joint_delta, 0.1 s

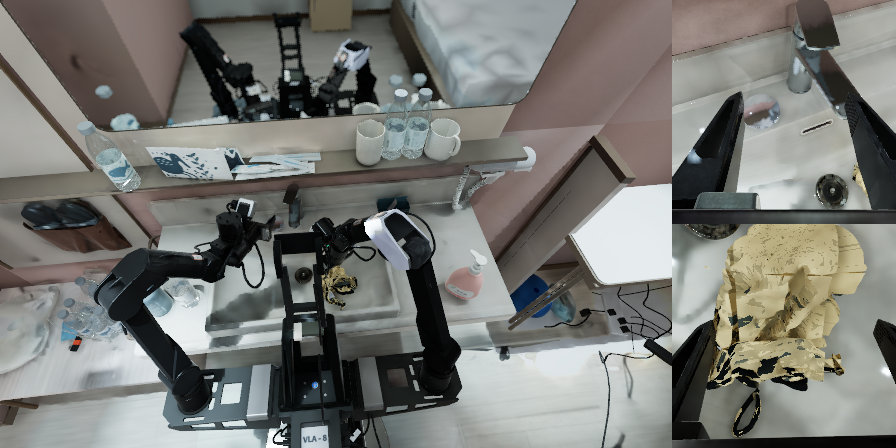R joints 43 115 -78 26 -15 7, 324 -69 72, 19 11 -98, 54 -84 1, 93. L joints -42 86 -45 -36 22 5, 392 127 271, 88 -32 -35, -34 -94 0, 60. Camera -195 -47 1055, 57 -4 -82, -7 -100 0

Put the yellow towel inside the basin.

R512365570482486494502 L500500500500500500499
